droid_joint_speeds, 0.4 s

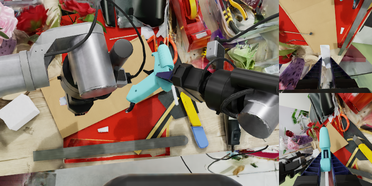R joints -17 -47 27 -120 -61 52 -24, 352 -55 138, 39 64 -66, -28 -60 -75, 26. L joints -74 45 -73 -103 75 98 93, 307 168 121, -9 24 -97, -98 -20 4, 28. Camera 170 4 1009, 16 0 -99, -1 -100 0

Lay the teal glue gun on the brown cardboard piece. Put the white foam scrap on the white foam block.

[0.28, 0.78, 0.19, 0.41, 0.49, -0.77, -0.18, 0.95, -0.05, 0.52, -0.40, -0.40, -0.09, -0.05, 1.10, 0.77]
